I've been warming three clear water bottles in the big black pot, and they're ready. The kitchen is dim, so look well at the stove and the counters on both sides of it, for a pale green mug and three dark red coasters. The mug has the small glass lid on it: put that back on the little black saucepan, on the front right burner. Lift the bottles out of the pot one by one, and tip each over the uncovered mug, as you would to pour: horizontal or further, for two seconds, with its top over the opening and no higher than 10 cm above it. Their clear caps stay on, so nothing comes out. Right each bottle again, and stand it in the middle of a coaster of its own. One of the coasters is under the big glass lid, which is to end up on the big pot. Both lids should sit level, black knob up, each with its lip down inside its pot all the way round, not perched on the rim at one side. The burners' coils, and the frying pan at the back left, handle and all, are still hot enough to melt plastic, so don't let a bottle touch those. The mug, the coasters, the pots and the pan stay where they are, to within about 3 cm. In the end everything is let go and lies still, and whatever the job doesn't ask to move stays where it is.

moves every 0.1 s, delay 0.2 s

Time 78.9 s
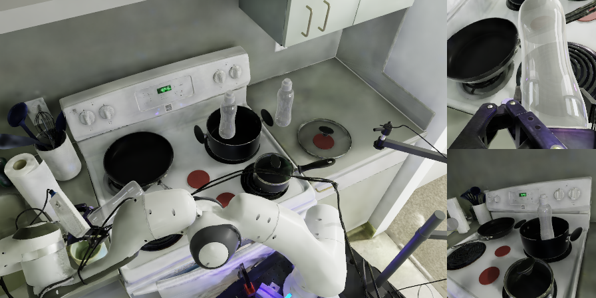C550 R413751394549557566566525429067e494707358

hold
hold
hold
hold
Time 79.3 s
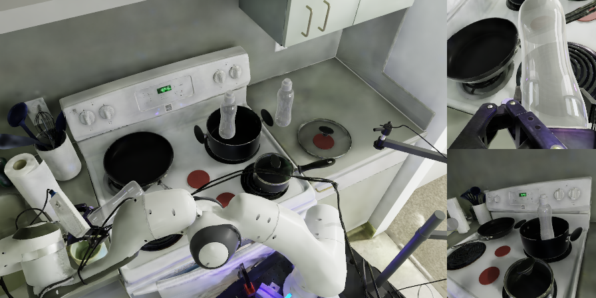C550 R413751394549557566566525429067e494707358

hold
hold
hold
hold
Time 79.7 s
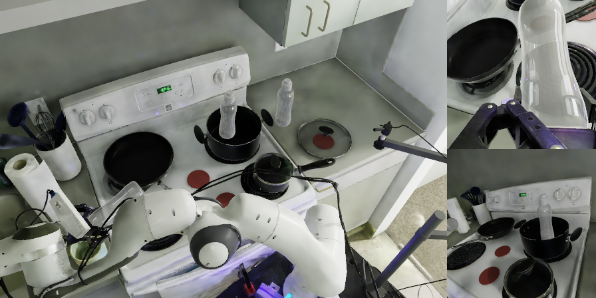C550 R413752393549557566566525429067e494707358

hold
R505496506499501504490
R510493510497502508490
R516486517494504515490
R522478523492505519490
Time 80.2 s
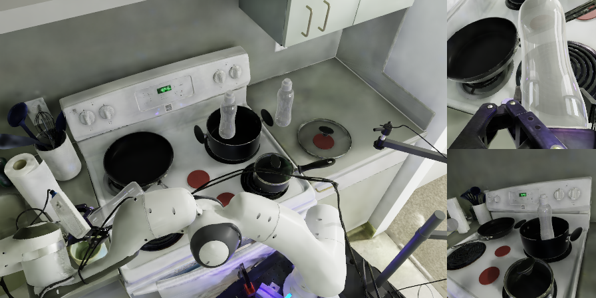C550 R413752394548558566565526429067e495704360

R528472528492506522490
R534469530493506523490
R536471531494507523490
R537473531495507523490
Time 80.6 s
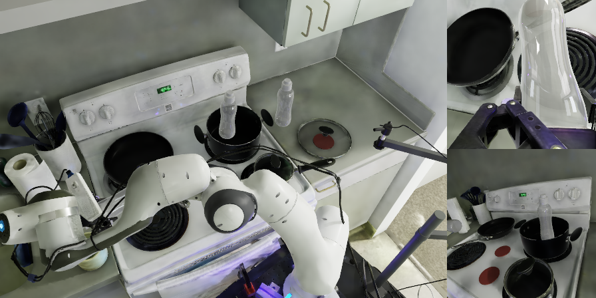C550 R416747399539574555554530421067e505687373

R536474531495508523490
R535474531495508523490
R534474533495509524490
R532473534495509525490
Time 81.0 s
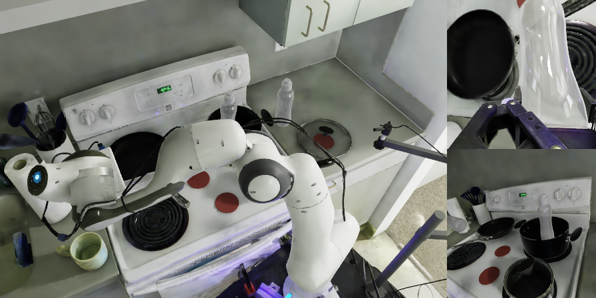C550 R425739408525586544538533414067e526668381

R531473535495508525490
R531472536496507525490
R531472536497506525490
R532472537498505525490
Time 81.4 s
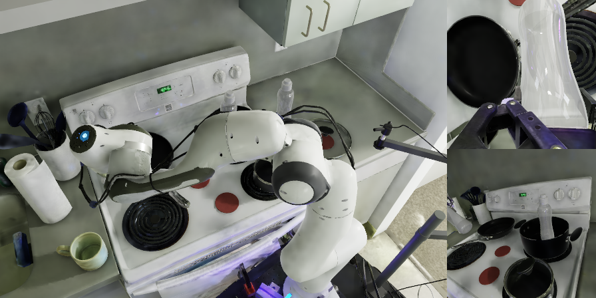C550 R434734418504595531516530406067e547656371

R533474537499504526490
R533476536499503527490
R532481535499504527490
R530485532498504527490
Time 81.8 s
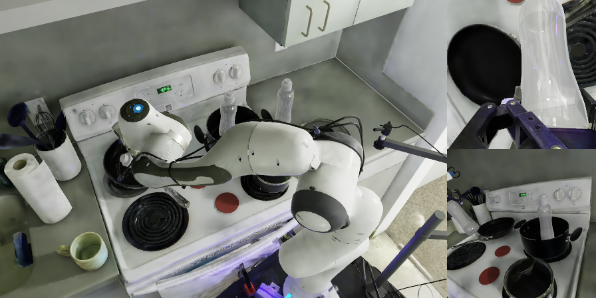C550 R443732428486596525500525403067e557652356

R528491529497504526490
R525495526496505525490
R523498525496505522490
R522500525496504519490
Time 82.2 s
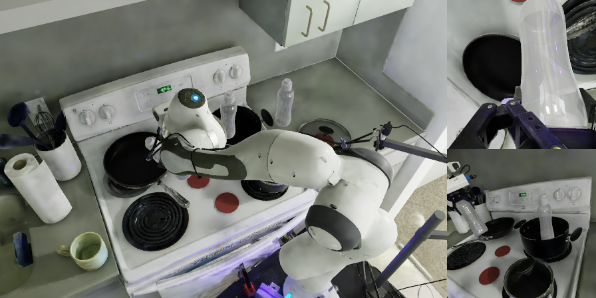C550 R455732439464591521484516403067e565652347

R520501525498502517490
R518502525499500516490
R516505525501499516490
R515507525502497516490
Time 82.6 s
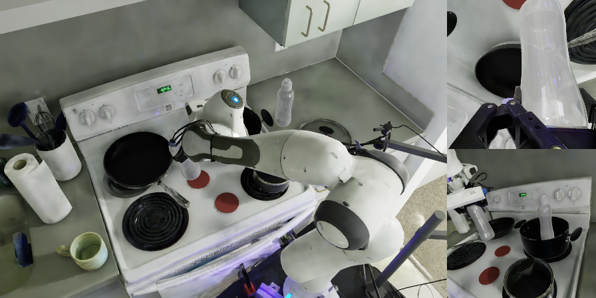C550 R467737447449584519471504404067e571651347

R510512522504496514490
R505514519505496512490
R498514516505496509490
R490512512505495505490
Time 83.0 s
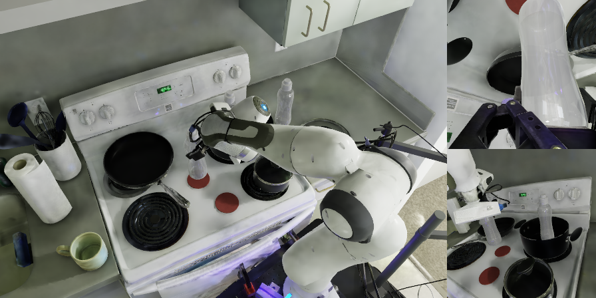C550 R476743453437576519467497406067e574651350

R485509510506494503490
R482506509506494501490
R482503509506494501490
R482501509506495501490
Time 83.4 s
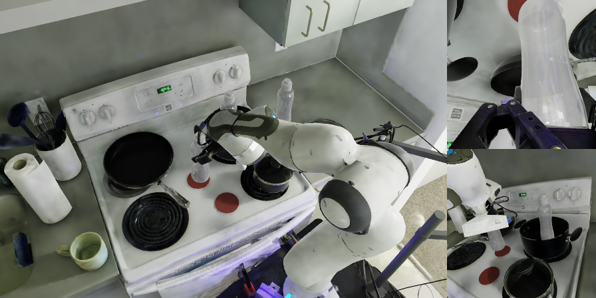C550 R479750454433572519467494406067e574651354

R483497509506495501490
R483497509506495501490
R483497509506495500490
R483498509506495500490
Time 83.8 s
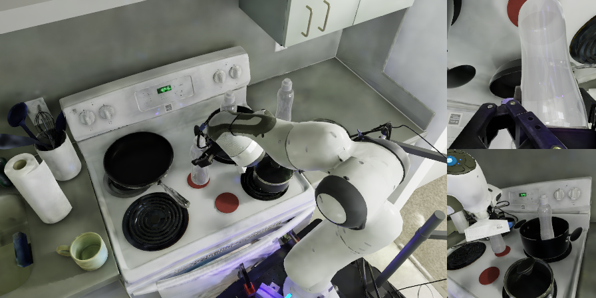C550 R479753454433572519467494406067e573651356

R483497509506495500490
R483495509506495501490
R483492509505495501490
R484491509505495501490
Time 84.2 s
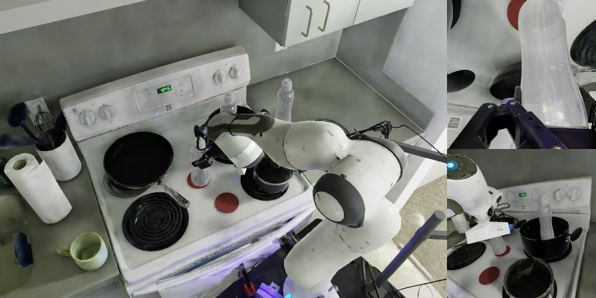C550 R479755454433572520467495406067e572651357

R483489509506495501490
R483489508506494501490
R484490509505495501490
R488493508503497500490
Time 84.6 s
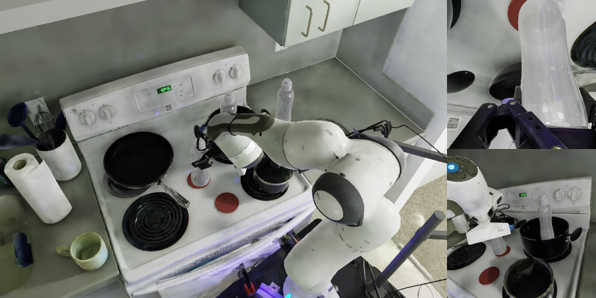C550 R478755454433572520468496405067e571651358

R493497507
R497500504
hold
hold
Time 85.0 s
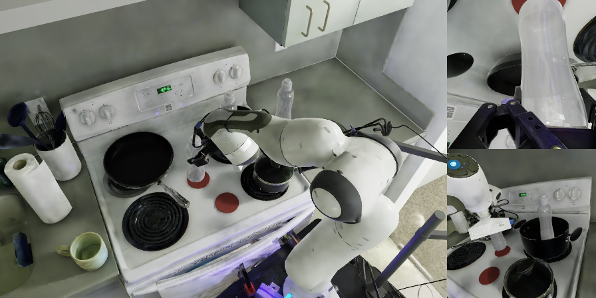C550 R475753456432570520471499404067e571651360

R502500499
R502499498
R502499498
R502499498
R502499498
R502499498
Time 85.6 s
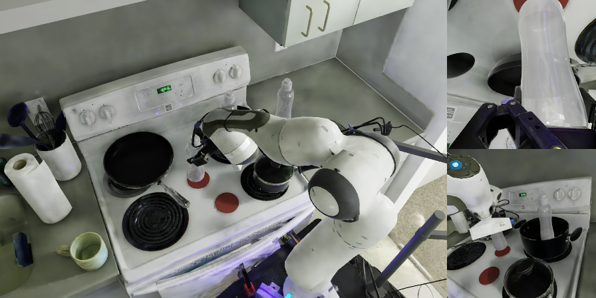C550 R474753457432571520471499404067e570651360

R502499498
R502499498
R504502498
R506505497
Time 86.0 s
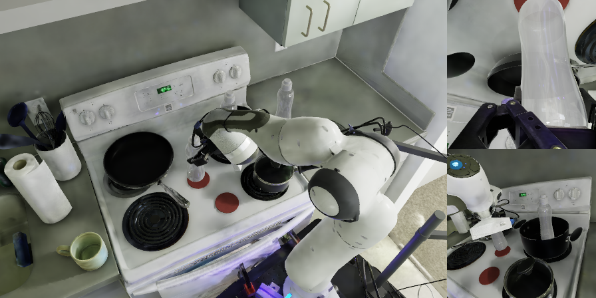C550 R474753457432571520472500404067e570651360

R506505497
R505507497
R504508497
R503507497
R502508498
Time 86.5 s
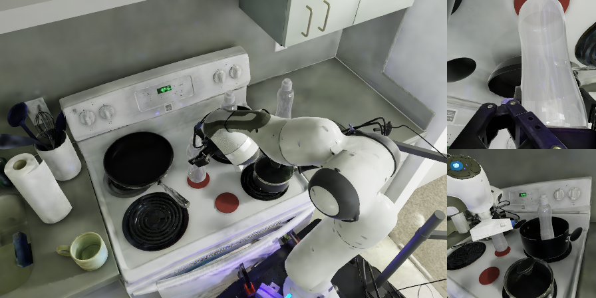C550 R476755457433571520471499404067e570651360

R501508499
R500508499
R499508500
R498508500
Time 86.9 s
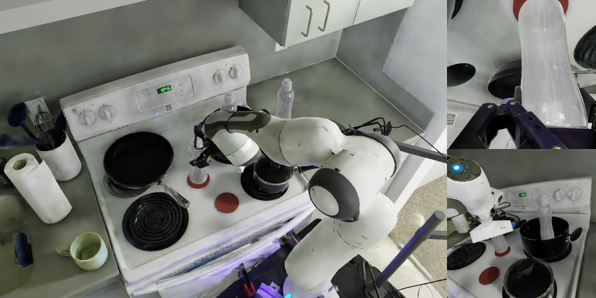C550 R477756456433572519471499404067e570651360

R498507500
R498506500
R498505500
R498505501501500501521
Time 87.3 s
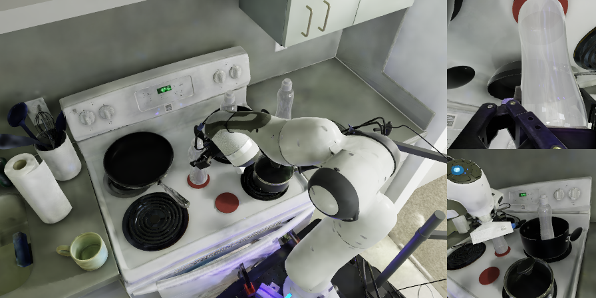C550 R477757456433572519471499404067e570651361

R498505501501500501521
R498504501501500501521
R499504501500500500515
R499503501500500500506
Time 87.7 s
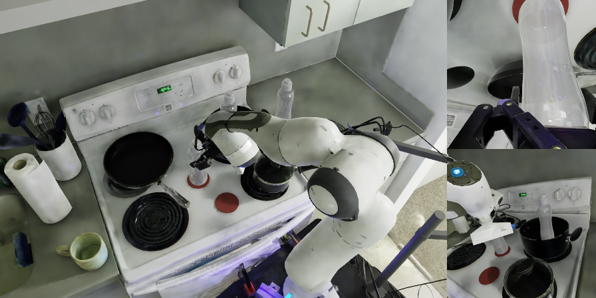C550 R477757456432571520471499404082e570651361

R499503501
hold
hold
hold
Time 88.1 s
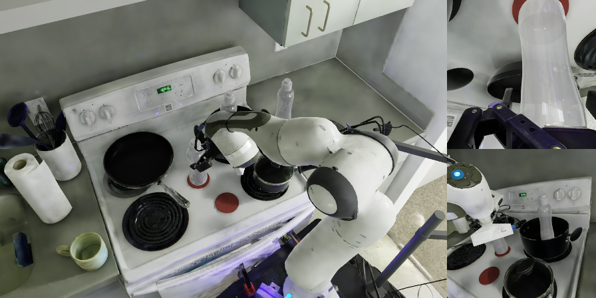C550 R477758456432571520471499404088e569651361

R499498501
hold
hold
hold
hold
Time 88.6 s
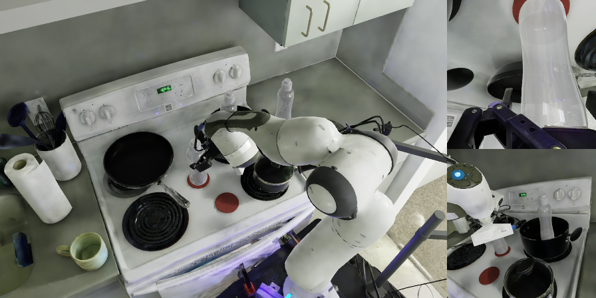C550 R476758456432571520471499404088e569651362

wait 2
R506495498
R511490497
R520480494
R528471490
R537467488499502500500
R542466486498505500500
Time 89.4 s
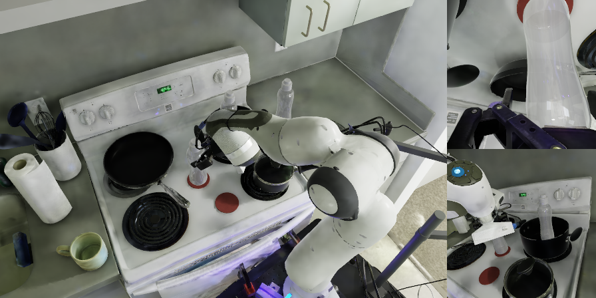C550 R478756458432571521470501404088e571651360

R545470490497509500500
R545473494496512499500
R542478502496515498500
R539481508496518498500
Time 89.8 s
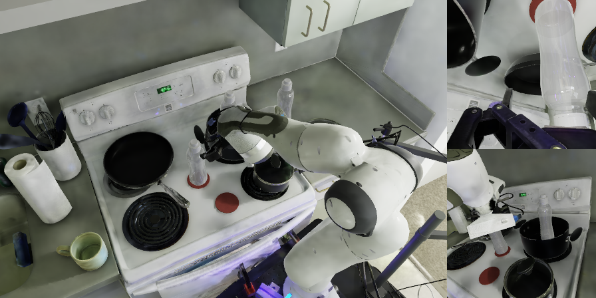C550 R488746460434570527464501407088e578651351

R535484515497520497500
R533487522498523497500
R531489527498524496500
R529490531498525497500
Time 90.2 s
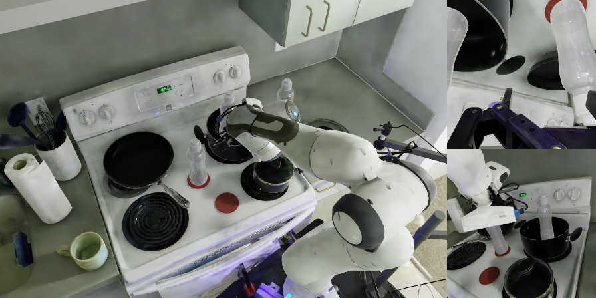C550 R498739465440571537447499415088e580652344

R527490534499525498500
R525490538499525498500
R522493538499524499500
R518496537499521499500
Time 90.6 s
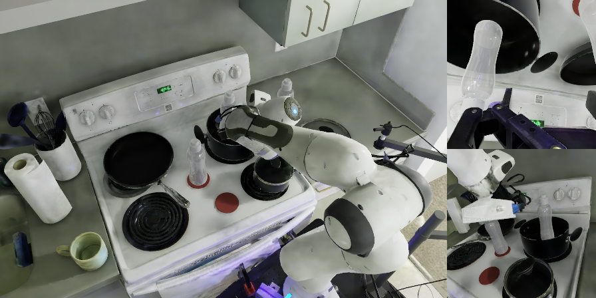C550 R507734476453571552426500433088e575652342

R513499529499516499500
R511500525499514499500
R509500522499512499500
R508500519500511499500
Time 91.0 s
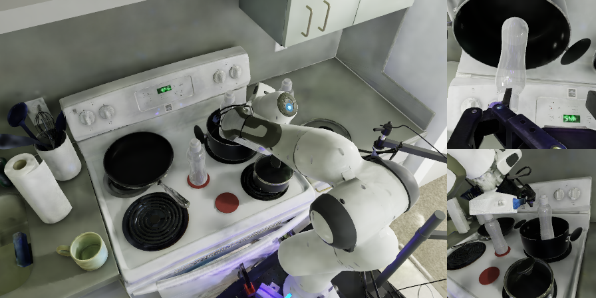C550 R512732484462571559416500446088e570652344

R507501516500509499500
R505502511499507499500
R505502510499506499500
R505502510499506499500
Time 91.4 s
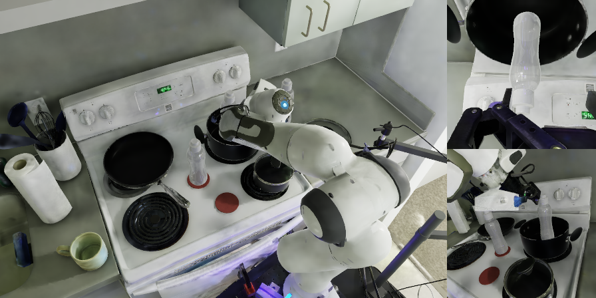C550 R514731489467571563411500454088e566652346

R505502510500506499500
R505502510500506499500
R504503508500505499500
R503503506499504499500
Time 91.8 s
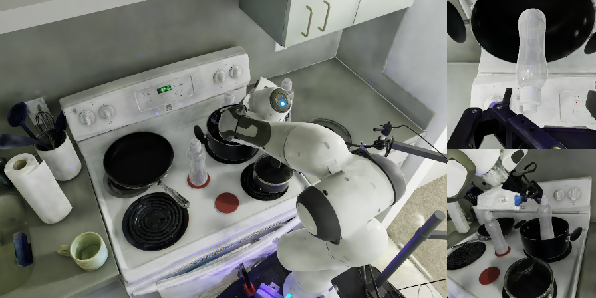C550 R515730492470570565409499459088e565652348

R502504504499503499500
R502503502
R502504501
R502504501
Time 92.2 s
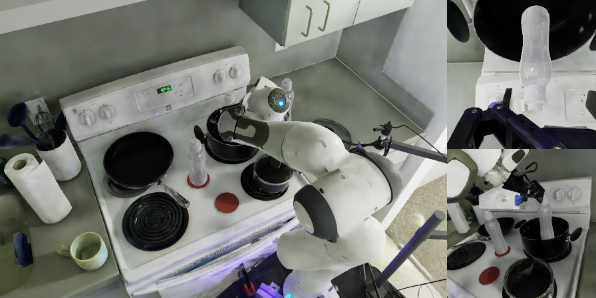C550 R516730493472570566408499461088e563652349

R501504501
R501503500
hold
hold
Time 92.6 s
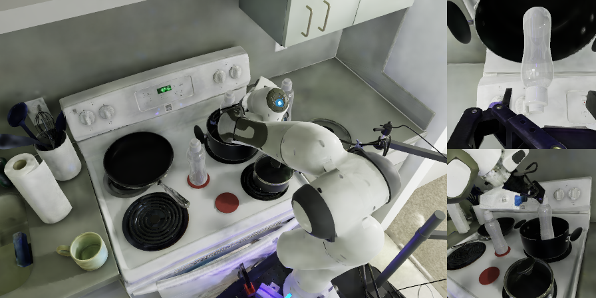C550 R516730494473570566407500462088e563652349

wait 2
R498504504
R497509508
R494517516
R491523523
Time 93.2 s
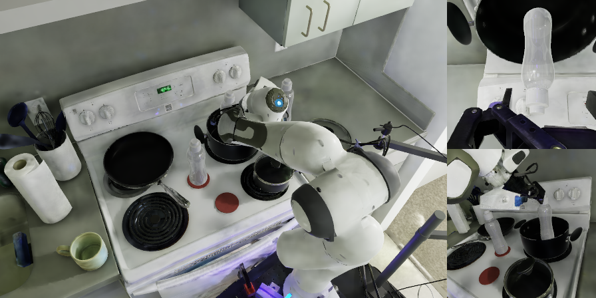C550 R516731494473571565407500463088e562651351

R489528528
R488530531
R487530532
R487529532
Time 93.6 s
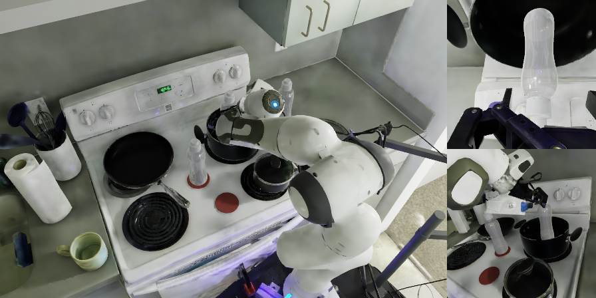C550 R514737498474571565407500463088e562651358

R487527531
R489525528
R490520524
R492517520
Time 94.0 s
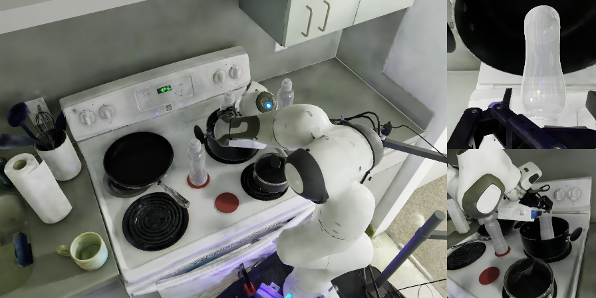C550 R511746506474571565407500462088e562652372

R493513517
R494510514
R493508511
R493507509
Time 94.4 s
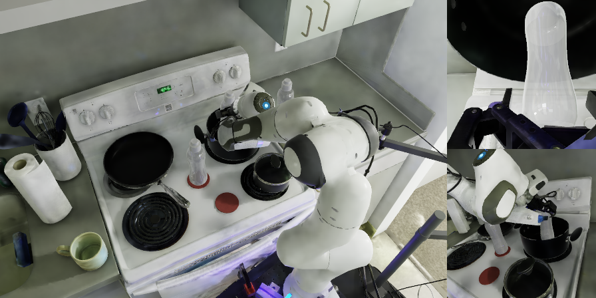C550 R510751512473571565407499462088e562654381

R494507508
R495506508
R497505507
R498504507
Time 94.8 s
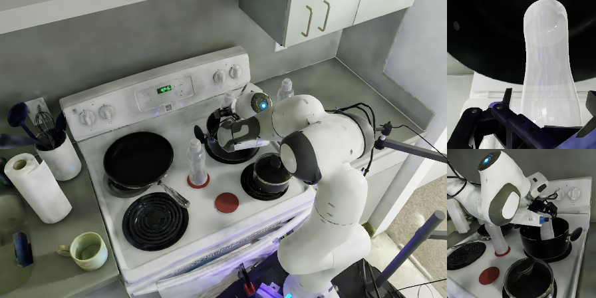C550 R508753514473571565407499463088e561656384

R498503505
R499502504
R499501503
R499500502
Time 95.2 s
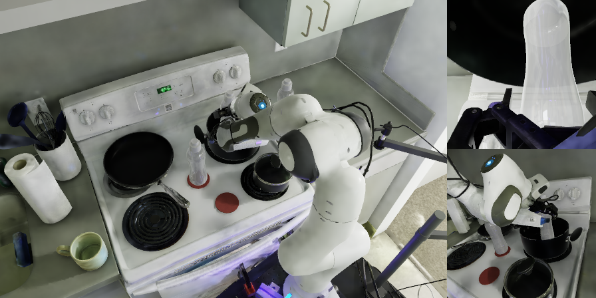C550 R508755515473571565407499463088e560656386

R499500502501500499460
R499500502501500499460
R499500501501500500460
R499500501500500500460
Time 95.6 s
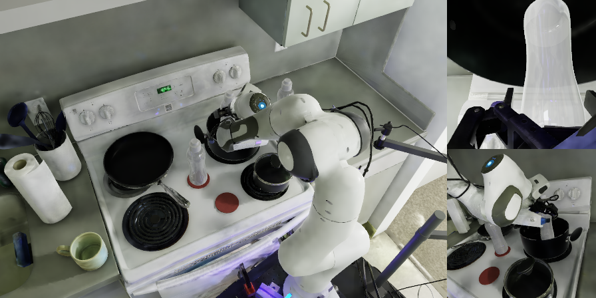C550 R508755515474571565407500463080e560656386

R501500501500500500460
R501500501500500500460
R501500501500500500460
hold
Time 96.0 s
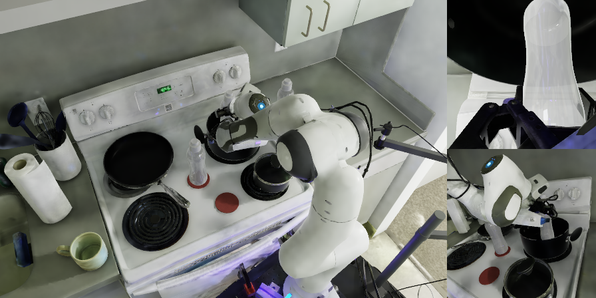C550 R507755515474571566407500463065e559657386

hold
hold
hold
hold
hold
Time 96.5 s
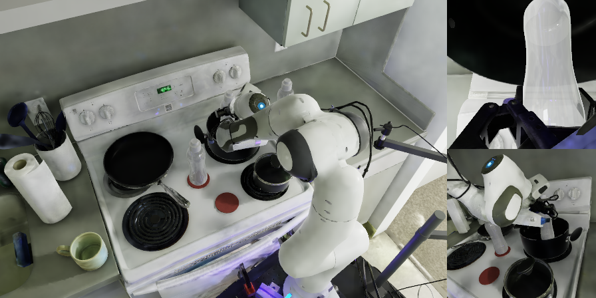C550 R507755516474571566407500463065e559657386

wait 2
R500494499
R500488499
R500476499
R500463499
R500444497
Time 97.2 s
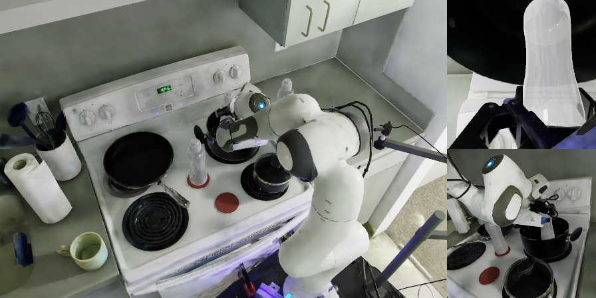C550 R507754516473570566407500463065e560656386

R500429494
R501419491
R501416489
R497422474495497501490
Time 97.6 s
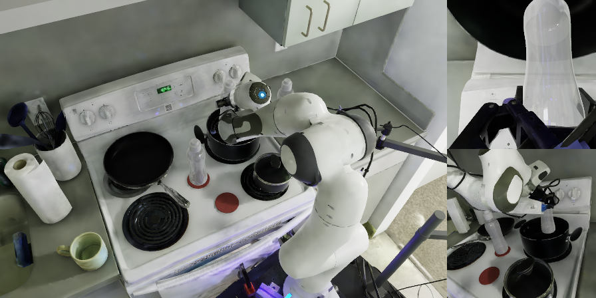C550 R507741518474570567407501462065e562655381

R493430460493495502490
R489447449492493502490
R487459444492491502490
R487470444492491501490
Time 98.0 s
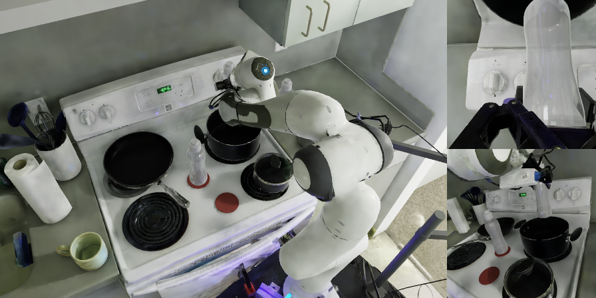C550 R506719514473571564408500461065e567652369

R488477443492490500490
R489480442491490500490
R489481441491489500490
R488480440492488500490e518503463
